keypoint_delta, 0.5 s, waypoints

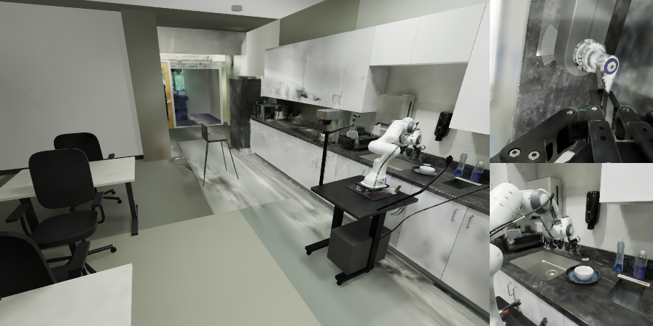R 1902 833 2466, 40 90 18, 74 -43 51, 12. Camera 895, 0 35 94, 100 0 0

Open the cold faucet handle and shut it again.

R511503501515490522488499518
